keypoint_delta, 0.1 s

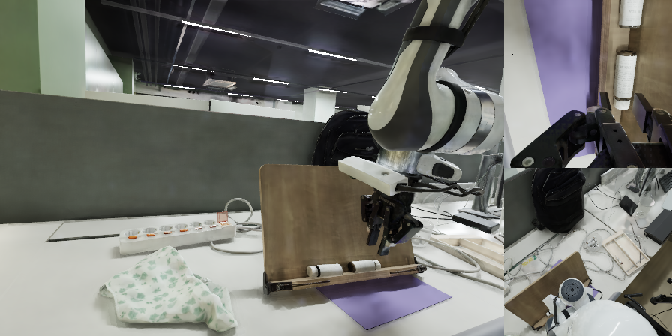R 282 206 505, -5 99 16, -30 -17 94, 30. Camera 308, 1 12 99, 100 -7 0

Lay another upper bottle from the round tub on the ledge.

R497500501502500495500498503
